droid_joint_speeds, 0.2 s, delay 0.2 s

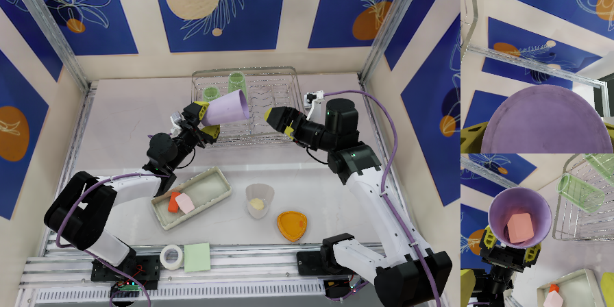R joints 14 60 58 -20 -33 47, 305 -138 314, 62 71 -33, 20 -55 -81, 92. L joints -33 91 38 62 8 -111, 373 37 269, 75 -65 15, 12 35 93, 68. Camera -169 -18 968, 50 0 -86, -2 -100 -2

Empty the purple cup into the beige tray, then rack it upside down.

[-0.26, -0.10, 0.45, -0.95, 0.45, -0.76, 0.00, 0.61, -0.23, -0.30, -0.35, 0.99, -0.05, 0.70]
